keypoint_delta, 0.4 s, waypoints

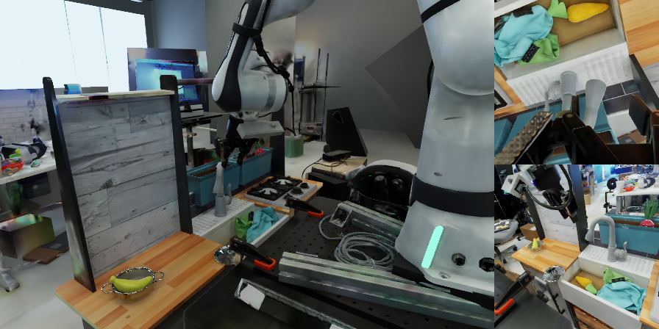R -47 261 879, -21 94 26, -81 -2 -58, 51. Camera 509, 0 29 96, 100 0 0

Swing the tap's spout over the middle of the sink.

R442574524541493506511496550
